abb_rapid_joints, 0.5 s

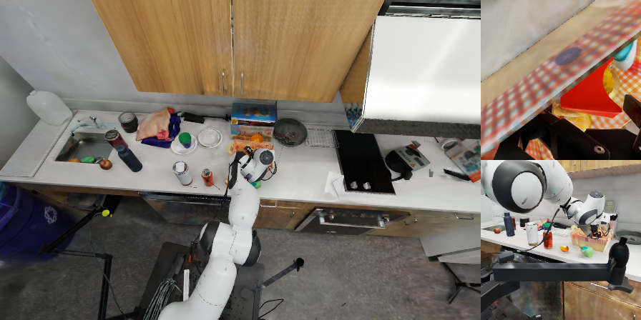R joints -9 52 17 -71 14 151 7, 871 78 265, 47 33 -82, 21 86 47, 88. Camera 188 -96 1340, 49 18 -85, 36 -93 1
MoveAbsJ [-8.9,51.9,16.6,-70.8,13.8,150.9,7.5], vmax, fine, tool0;
g_MoveTo 87.8;

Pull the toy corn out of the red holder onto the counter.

MoveAbsJ [-8.6,53.1,16.4,-68.5,13.3,150.6,7.5], vmax, fine, tool0;
g_MoveTo 34.5;
